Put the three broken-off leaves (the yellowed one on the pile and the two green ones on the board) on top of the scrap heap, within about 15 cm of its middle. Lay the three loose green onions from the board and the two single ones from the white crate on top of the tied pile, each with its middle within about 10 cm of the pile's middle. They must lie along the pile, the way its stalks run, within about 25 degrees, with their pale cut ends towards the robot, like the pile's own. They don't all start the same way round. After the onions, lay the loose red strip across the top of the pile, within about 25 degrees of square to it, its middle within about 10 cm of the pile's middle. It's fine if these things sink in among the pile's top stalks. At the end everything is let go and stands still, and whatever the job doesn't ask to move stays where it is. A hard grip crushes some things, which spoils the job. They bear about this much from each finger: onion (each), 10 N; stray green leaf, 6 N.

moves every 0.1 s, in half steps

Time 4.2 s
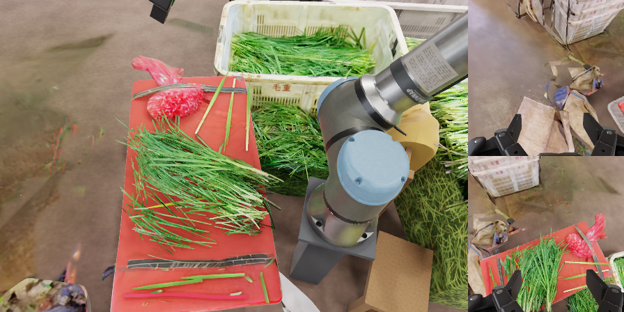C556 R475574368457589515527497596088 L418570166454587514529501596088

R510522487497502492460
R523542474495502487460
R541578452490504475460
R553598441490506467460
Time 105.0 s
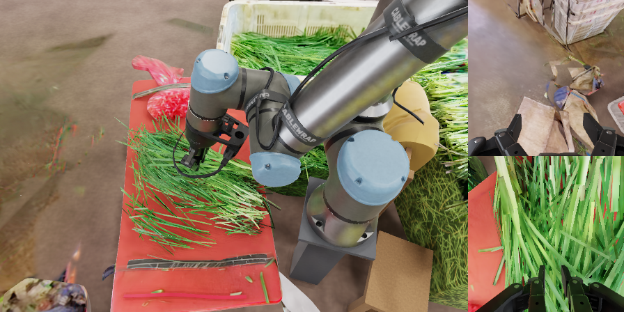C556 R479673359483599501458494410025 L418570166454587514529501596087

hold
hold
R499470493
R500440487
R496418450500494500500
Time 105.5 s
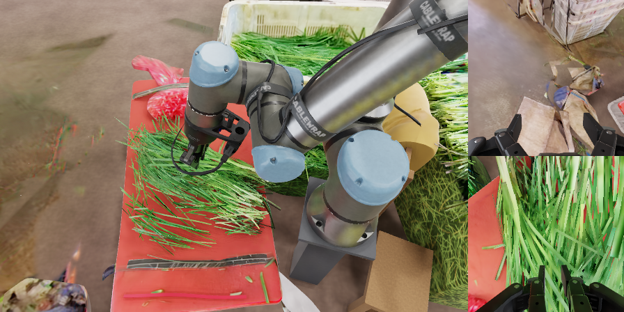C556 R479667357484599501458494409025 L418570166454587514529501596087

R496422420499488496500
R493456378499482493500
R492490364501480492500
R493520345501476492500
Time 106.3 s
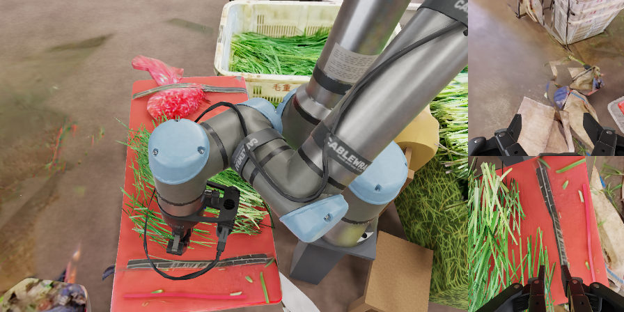C556 R477665306495600499484498401025 L418570166454587514529501596087

R493534355503478490500
R496560391502484493500
R497584418501486494500
R501586459500492497500
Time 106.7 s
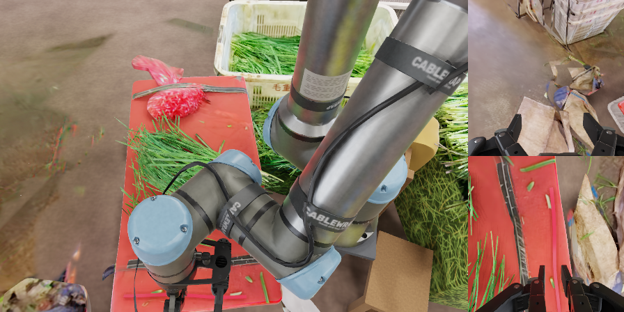C556 R476676287499600500495500400025 L418570166454587514529501596087

R501570482
R502536499
R500516500
hold
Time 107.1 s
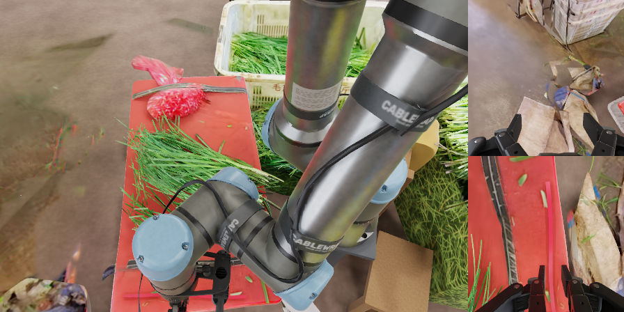C556 R476683286499600500496500400025 L418570166454587514529501596087

hold
R500514503
R501526507500502500500
R501532507
R501526504
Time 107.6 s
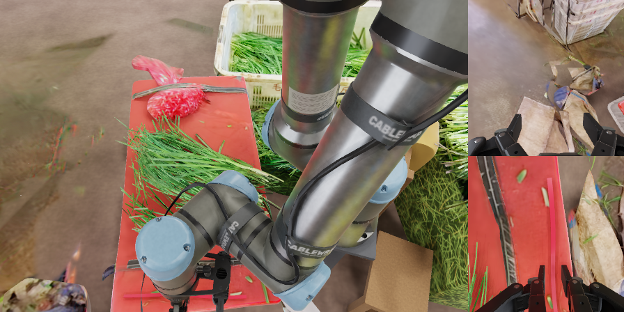C556 R476687287499600500495500400025 L418570166454587514529501596087

R501516502
R501508502
R503502500502500499475
R502500499502500499475
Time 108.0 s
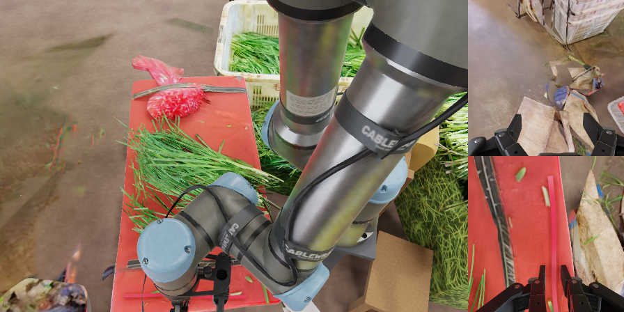C556 R477688287500600501495501400017 L418570166454587514529501596087

R502500499500500500476
R499500498498500501491
R500500500500500500493
R501500502502500499493
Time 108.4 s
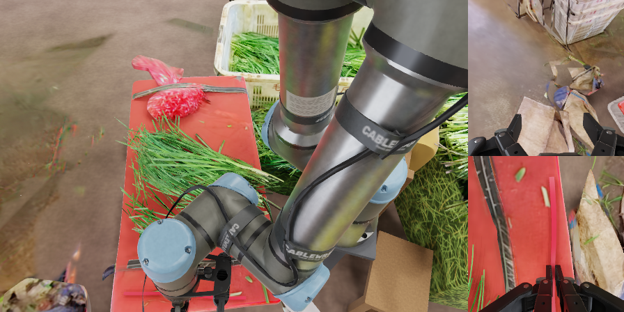C556 R477688287499600500495500400008 L418570166454587514529501596087

R501500502500500500493
hold
hold
hold
